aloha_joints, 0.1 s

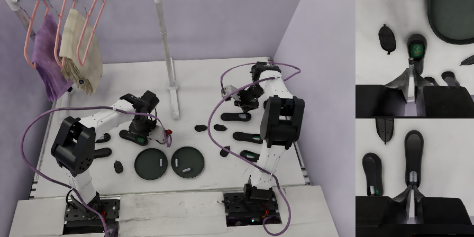R joints -9 116 92 -67 -18 -97, 383 -341 75, 3 32 -95, 100 -3 2, 4. L joints -36 107 78 -59 0 79, 298 132 64, 3 -3 -100, -91 42 -4, 9. Camera -166 -26 967, 50 -1 -86, -5 -100 -1
[-0.623, 1.869, 1.353, -1.021, 0.007, 1.378, 0.11, -0.150, 2.016, 1.603, -1.177, -0.322, -1.686, 0.05]

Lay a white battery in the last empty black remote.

[-0.622, 1.884, 1.362, -1.042, 0.026, 1.380, 0.00, -0.150, 2.020, 1.594, -1.169, -0.322, -1.686, 0.04]
